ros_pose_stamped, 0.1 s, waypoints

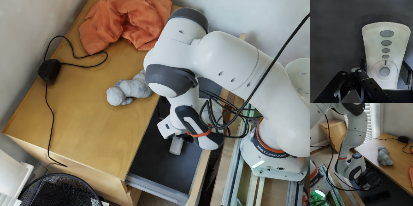R 282 -34 -213, -2 -1 -100, -100 0 2, 55. Camera 226 430 1001, 15 -44 -89, -94 -33 0
pose: {position: {x: 0.2818, y: -0.0340, z: -0.2129}, orientation: {x: 0.708, y: -0.706, z: -0.003, w: 0.008}}
gripper: {position: 0.0554}

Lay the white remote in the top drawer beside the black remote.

pose: {position: {x: 0.2849, y: -0.0335, z: -0.2197}, orientation: {x: 0.701, y: -0.713, z: -0.001, w: 0.004}}
gripper: {position: 0.0780}
